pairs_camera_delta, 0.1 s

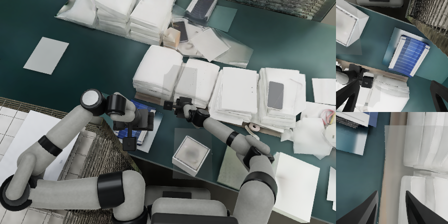R 44 -29 1235, -40 -11 91, 16 -99 -5, 34. L -113 54 870, 5 38 92, -100 -1 6, 89. Camera 1212, 0 -39 -92

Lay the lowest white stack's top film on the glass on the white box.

R: position x=-2 y=+0 z=+6 rotation rx=-0.3 ry=-0.1 rz=-0.1 grip=+1
